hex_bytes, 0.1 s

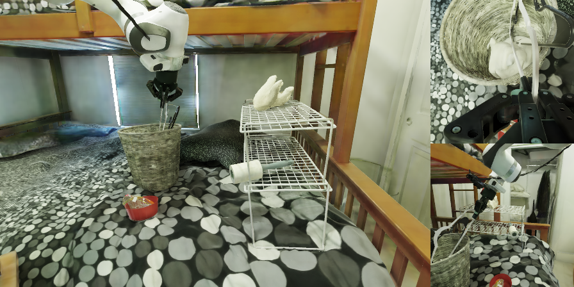R -200 125 889, -26 84 47, 96 27 5, 5. Camera 505, 0 30 95, 100 0 0

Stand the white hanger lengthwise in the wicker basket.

80680080B800800800FFF
